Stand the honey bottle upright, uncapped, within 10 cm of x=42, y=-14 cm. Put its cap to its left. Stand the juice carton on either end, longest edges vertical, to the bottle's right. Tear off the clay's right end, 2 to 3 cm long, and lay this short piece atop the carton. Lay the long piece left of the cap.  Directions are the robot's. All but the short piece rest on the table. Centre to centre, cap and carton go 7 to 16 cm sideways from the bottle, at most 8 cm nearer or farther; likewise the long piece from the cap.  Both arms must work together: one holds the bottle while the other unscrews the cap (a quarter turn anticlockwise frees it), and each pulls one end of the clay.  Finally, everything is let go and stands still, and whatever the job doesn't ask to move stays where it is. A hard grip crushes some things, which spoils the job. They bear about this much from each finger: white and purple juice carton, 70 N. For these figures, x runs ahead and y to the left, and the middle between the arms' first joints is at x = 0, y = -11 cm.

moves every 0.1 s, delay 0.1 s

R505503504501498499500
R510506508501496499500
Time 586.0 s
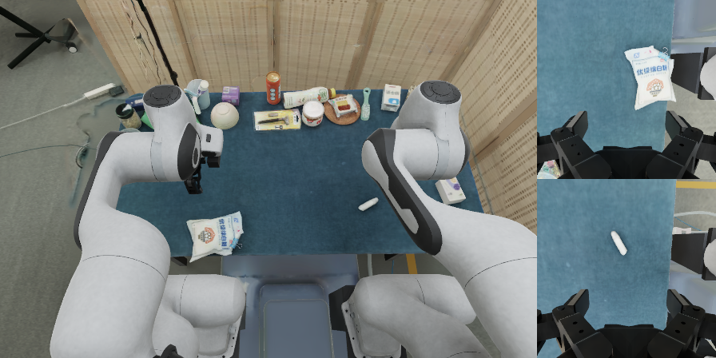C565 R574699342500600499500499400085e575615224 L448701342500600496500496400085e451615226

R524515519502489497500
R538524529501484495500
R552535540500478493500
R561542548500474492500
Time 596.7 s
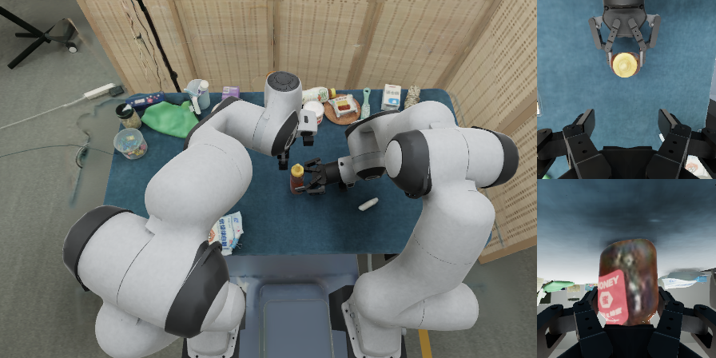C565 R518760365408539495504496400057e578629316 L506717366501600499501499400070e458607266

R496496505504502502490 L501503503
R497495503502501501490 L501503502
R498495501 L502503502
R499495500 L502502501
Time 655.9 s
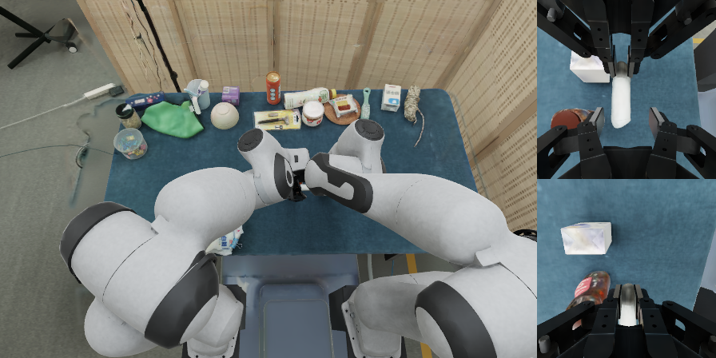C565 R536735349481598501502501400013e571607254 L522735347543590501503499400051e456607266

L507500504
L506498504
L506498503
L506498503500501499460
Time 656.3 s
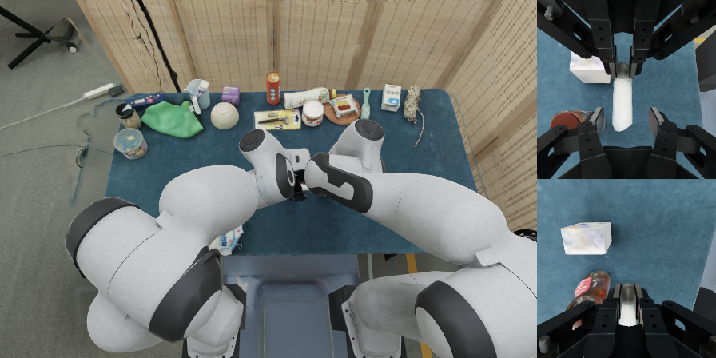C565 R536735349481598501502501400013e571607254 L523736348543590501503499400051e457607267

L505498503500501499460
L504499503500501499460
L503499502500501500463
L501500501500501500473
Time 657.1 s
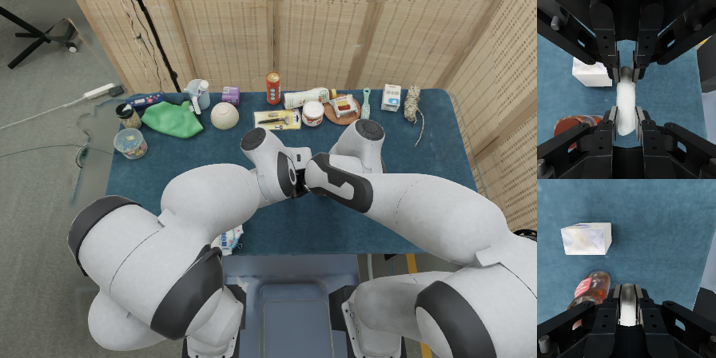C565 R537735349481598501502501400013e571607254 L524736349544590501502500400019e457607268

hold
hold
hold
hold
hold
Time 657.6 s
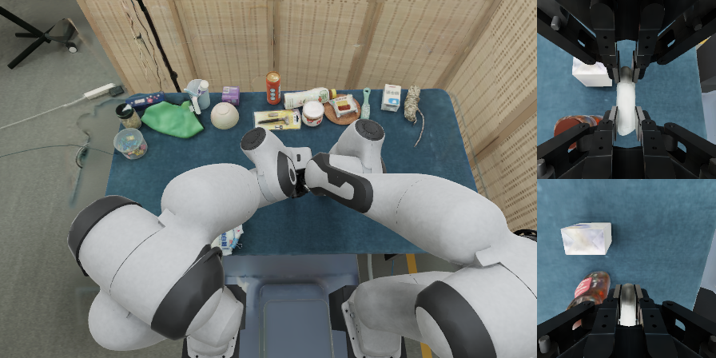C565 R537735349481598501502501400013e571607254 L524736349544590501502500400019e457607268

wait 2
R501500500499500500490 L499500499
R503500500 L497500499
R507500500 L493500499
R511500500 L489500499
R517500502 L482500500
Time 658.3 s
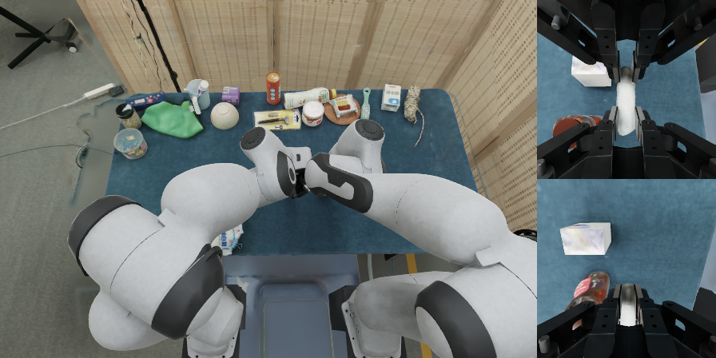C565 R537735348481598500502501400013e571607254 L524736349544590500502499400019e457607268

R522501504 L474499500
R525503511 L460501501
R525505516 L449502502
R521509524 L435505504
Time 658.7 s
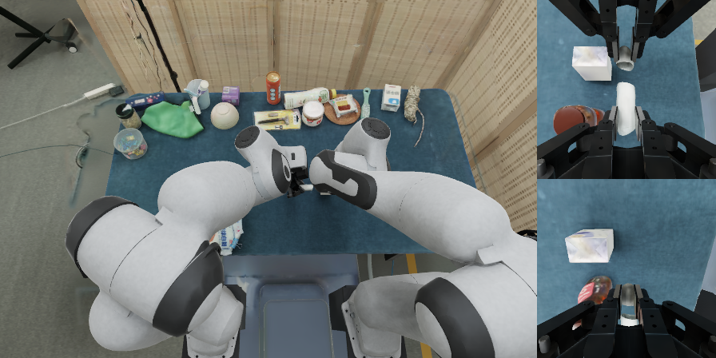C565 R541735350480598501502501400013e571607255 L519737349544590499503497400019e456607268

R517512531 L426507506503502500490
R515515536 L419512510503502501490
R514518539 L415516512503502501490
R513522534 L417523516502502503490
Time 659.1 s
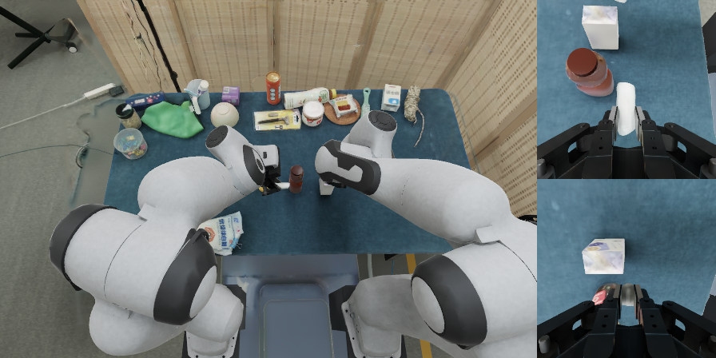C565 R545736357480598501501501400013e571607262 L499741353544590500503498400019e453607269

R511525530 L420530519502502504490
R509527521 L426540523501502506490
R507527514 L431546528500502508490
R506525509 L442550529500503509490
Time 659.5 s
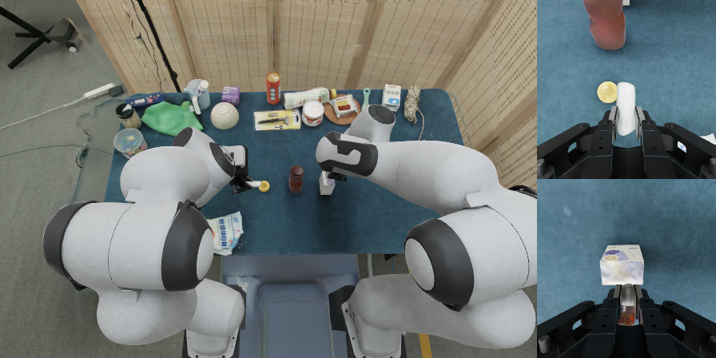C565 R547742364480598500501501400013e571608272 L476748358543590501504499400019e451608276

R506522507 L450552529500503509490
R505517506 L465548522501503508490
R504514506 L476543517501502506490
R504511506 L486533512502501504490
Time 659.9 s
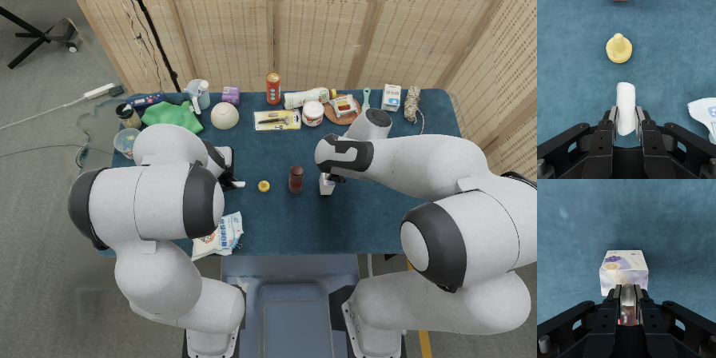C565 R547747364480598500502500400013e571609278 L463762363537593499503497400019e453613292

R503509506 L491525509503501503490
R503507505 L493517508503500503490
R503505505 L493511506503500502490
R503505505 L493507506503500502490
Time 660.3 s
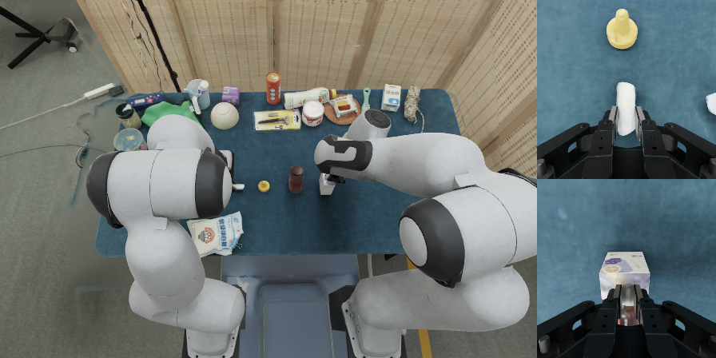C565 R547748364480598499502500400013e571609279 L461769364536593498502496400019e455617300

R503505505 L492504506504500502490
R503505505 L492502505504500502490
R503504504 L492502504504500503490
R502503503 L492501504503500503490
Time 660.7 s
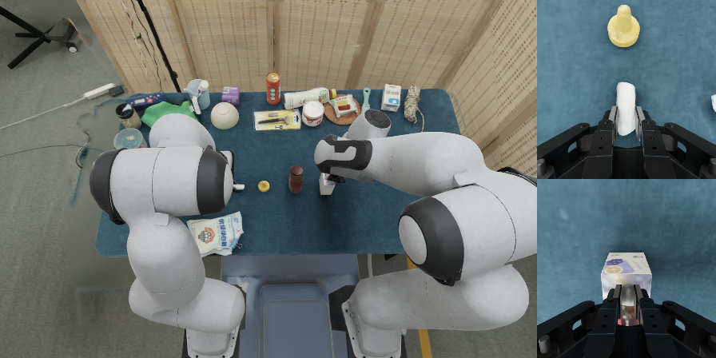C565 R548749365481598500502500400013e571609280 L461771365536593498502497400019e455618302

R501502502 L493501504503501503490
L494501502502501502490
L496501501
L498500500
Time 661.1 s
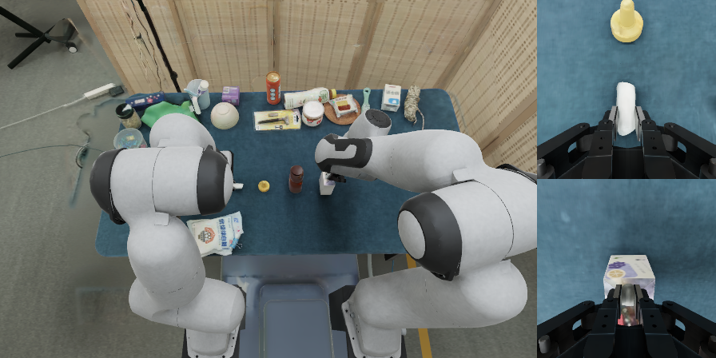C565 R548750366480598500502500400013e571610281 L460771366535594500502499400019e455618302

hold
hold
hold
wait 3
R500499499499500499525 L500500499500500500528
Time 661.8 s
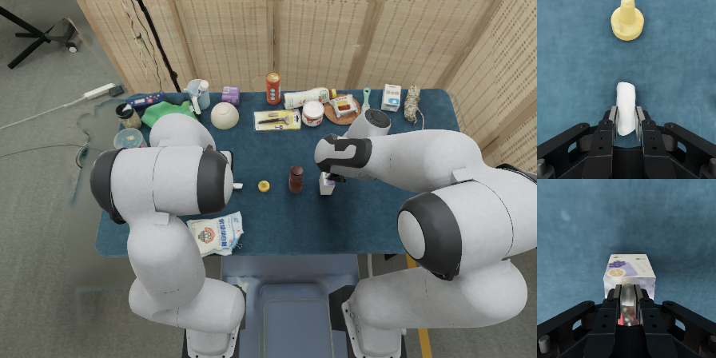C565 R548750366480598500502500400013e571610282 L460771366534594500502499400019e455618302

R500499499499500499525 L500500499500500500528
R500499499499500499524 L500500499500500500528
R501499499499501500516 L500500499500500500519
R501499499499501500507 L500500499500500500510
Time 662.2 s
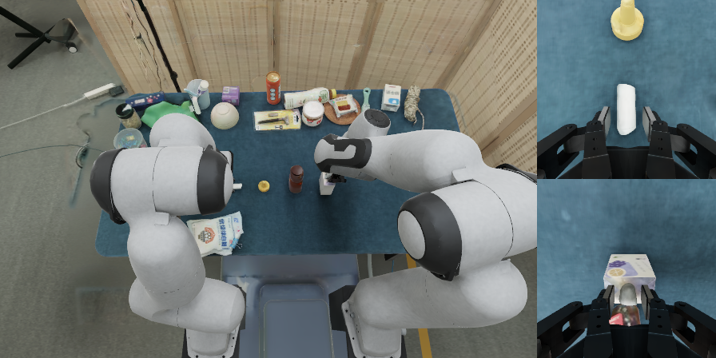C565 R548750366481598500503500400034e571610282 L460771366534594500502499400042e455618302

hold
hold
hold
hold
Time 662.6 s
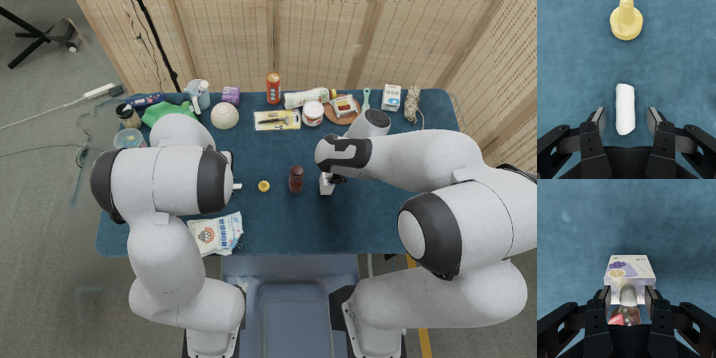C565 R548750366481598500502500400038e571610282 L460771366534594500502499400047e455618302

hold
hold
hold
hold
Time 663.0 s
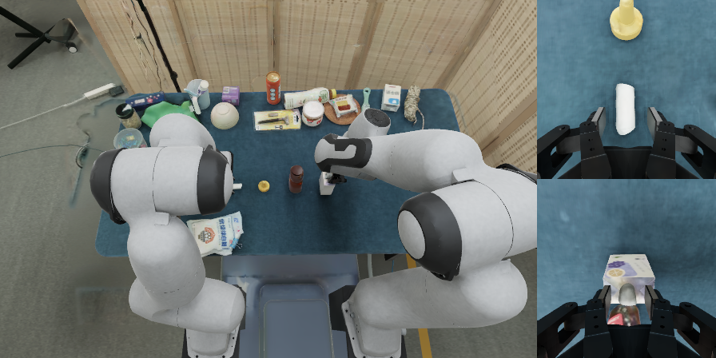C565 R548750366481598499502499400038e571610281 L459771366534594500502499400047e455618302

hold
R500496500 L500495500
R500493500 L500491500
R503482499 L499478499
R506472498 L497466499
R516458494501500500540 L490447495499499500538
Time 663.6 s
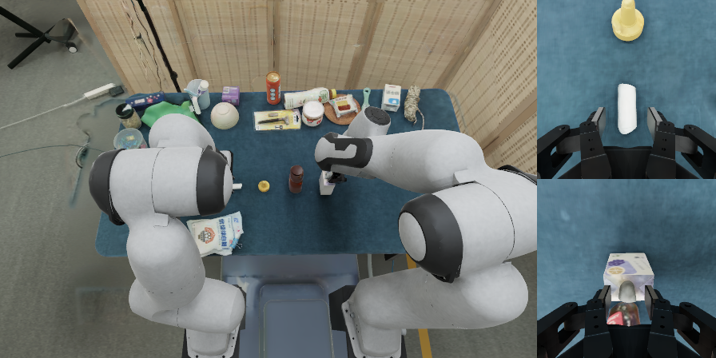C565 R548748366481598498502499400038e572609279 L459769366534594501501500400047e454617300

R526448491501500500540 L486431491499499499538
R536445487502500500540 L482423487499499499535
R541445485502500500535 L479421484499498498525
R534458485502500500527 L482436483498498499516
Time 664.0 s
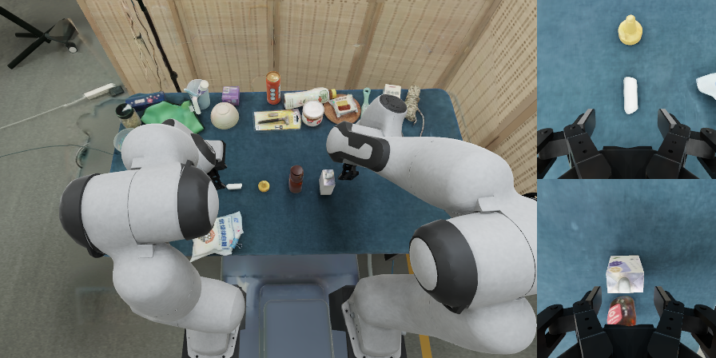C565 R555734365481598498501498400062e573607268 L454753367533594502500502400073e450611287

R526471486502499500518 L485452483497498499507
R514486489501498500510 L492473484497498500500
R506497491 L497488487496499501500
R502503493501497500500 L499497489496499501500
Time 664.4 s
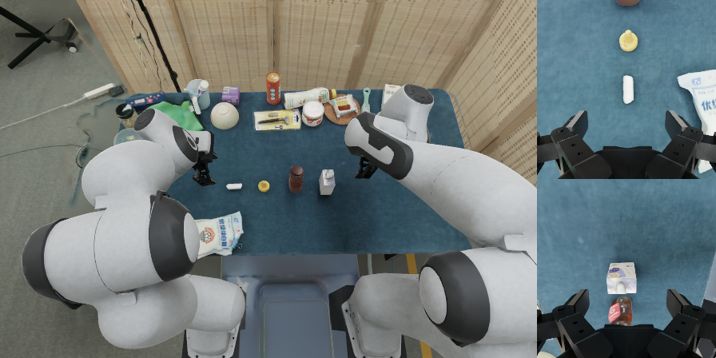C565 R563724362481598499500499400084e574607257 L450739366535594504501503400085e446608272

R501505495 L499500490496499501500
R501504496 L499499492496499501500
R501502498 L498498493496499501500
L498497495497499501500
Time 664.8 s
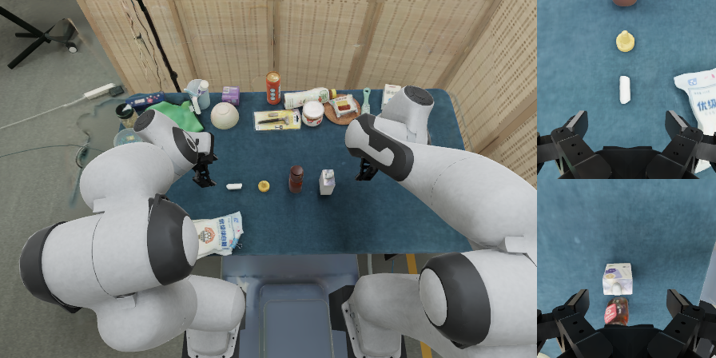C565 R563724361481598498501498400084e574607257 L450739364535594502501502400085e446607271

L498497497
R500500502 L499497499
L499498500
R498501501
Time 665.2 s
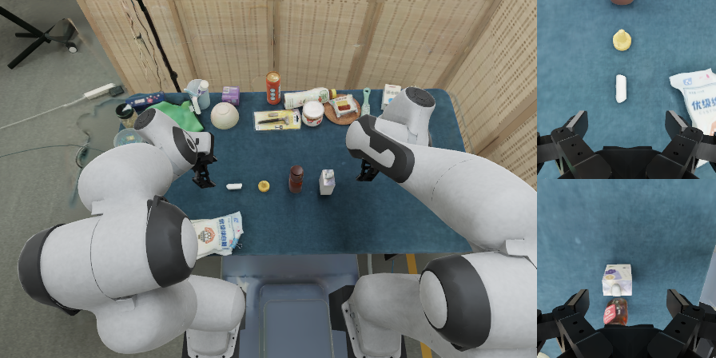C565 R564724361481598499502499400084e574607256 L450738363534594501502500400085e446607270

R498501501
hold
hold
hold
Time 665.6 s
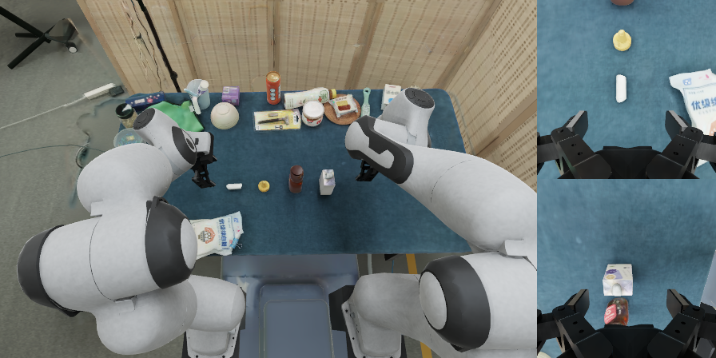C565 R563724361481598500502500400084e574607256 L450738363534594501502500400085e446607270

hold
hold
hold
hold
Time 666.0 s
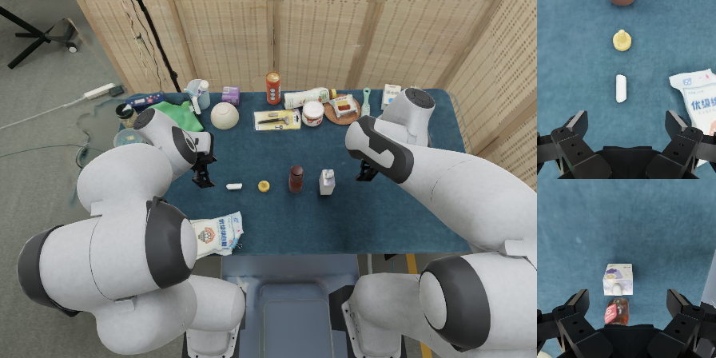C565 R563724361481598500502500400084e574607256 L450738363534594501502500400085e446607270

hold
hold
hold
hold
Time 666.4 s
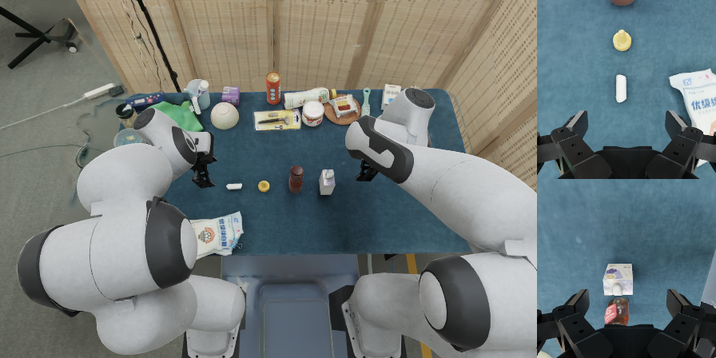C565 R563724361481598500502500400084e574607256 L450738363534594501502500400085e446607270

hold
hold
hold
hold
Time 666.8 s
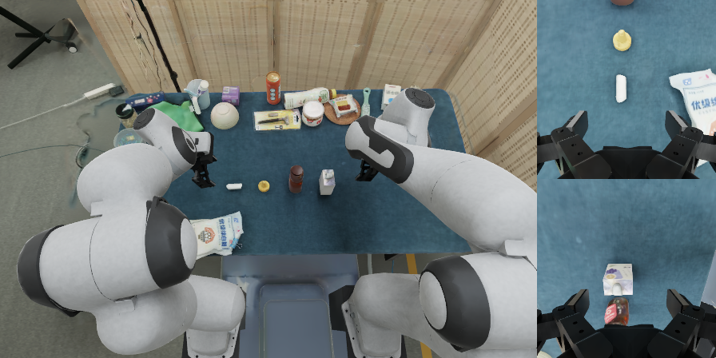C565 R563724361481598500502500400084e574607256 L450738363534594501502500400085e446607270

done
